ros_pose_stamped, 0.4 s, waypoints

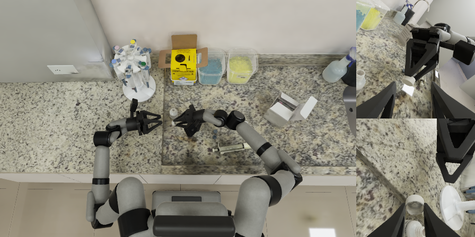R 407 51 130, -5 87 -49, 62 41 67, 22. L 407 127 162, 19 -98 -4, -78 -17 60, 43. Camera 15 27 1242, 35 2 -94, 1 -100 -1
right_pose: {position: {x: 0.4071, y: 0.0506, z: 0.1303}, orientation: {x: -0.269, y: -0.819, z: -0.471, w: 0.187}}
right_gripper: {position: 0.0218}
left_pose: {position: {x: 0.4071, y: 0.1270, z: 0.1616}, orientation: {x: 0.672, y: -0.260, z: 0.366, w: 0.589}}
left_gripper: {position: 0.0426}

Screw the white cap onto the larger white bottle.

right_pose: {position: {x: 0.4069, y: 0.0313, z: 0.1406}, orientation: {x: -0.277, y: -0.731, z: -0.578, w: 0.234}}
right_gripper: {position: 0.0110}
left_pose: {position: {x: 0.4062, y: 0.1026, z: 0.1562}, orientation: {x: 0.660, y: -0.270, z: 0.315, w: 0.627}}
left_gripper: {position: 0.0434}
